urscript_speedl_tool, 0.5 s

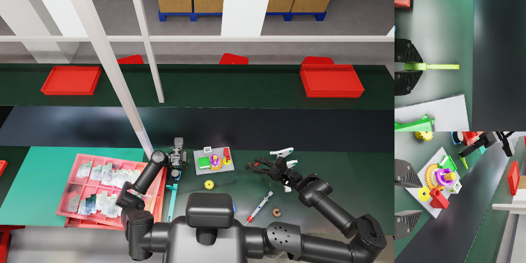R 294 1136 503, -64 53 56, 66 0 75, 38. L -113 1277 577, 2 96 26, 100 -1 -3, 12. Camera 1319, -2 85 53, 100 2 0

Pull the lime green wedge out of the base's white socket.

speedl(in_tool([0.000, 0.000, 0.000, 0.00, 0.00, 0.00]), a=5) # right
rq_move(163) # right
speedl(in_tool([-0.008, 0.001, 0.022, 0.00, 0.00, 0.00]), a=5) # left
rq_move(255) # left
